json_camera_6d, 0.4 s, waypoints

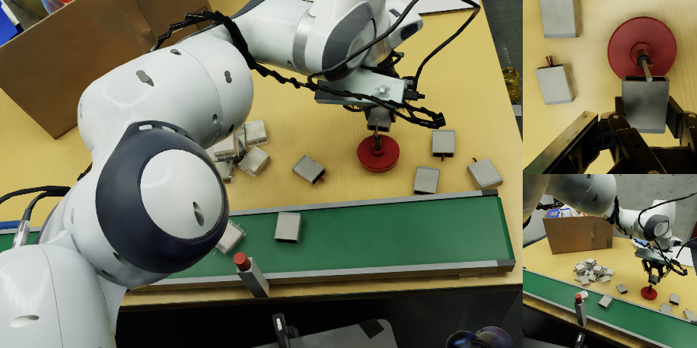R 216 -109 959, 32 52 79, -89 -11 43, 41. Camera 871, -22 -50 -84
{"arm": {"position": [0.216, -0.109, 0.959], "rotation": [-0.311, 0.849, -0.427, -0.895, -0.109, 0.433], "gripper": 0.041}}

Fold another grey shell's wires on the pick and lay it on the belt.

{"arm": {"position": [0.223, -0.101, 0.943], "rotation": [-0.318, 0.845, -0.430, -0.895, -0.118, 0.430], "gripper": 0.001}}
